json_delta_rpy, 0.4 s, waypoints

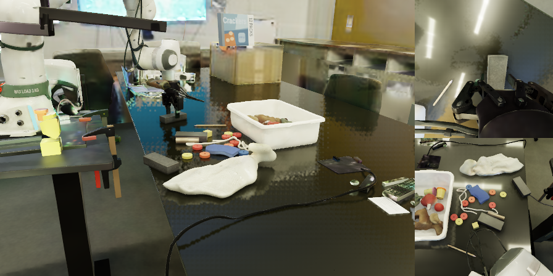R 526 399 26, -1 0 -100, -38 93 0, 70. Camera 195 -1127 463, 30 90 -33, 95 -31 0

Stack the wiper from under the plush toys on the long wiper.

{"arm": {"position": {"x": 6.2, "y": -57.7, "z": 84.1}, "rotation": {"roll": 1.4, "pitch": -0.7, "yaw": -8.1}}}
